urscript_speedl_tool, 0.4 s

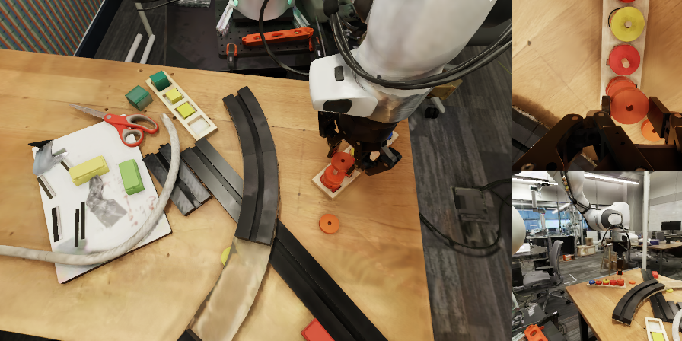R 153 446 249, 1 100 2, 67 1 -74, 36. Camera 535, 0 89 45, 100 0 0

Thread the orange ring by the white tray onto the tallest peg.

speedl(in_tool([0.001, 0.000, 0.003, 0.00, 0.00, 0.00]), a=5)
rq_move(255)
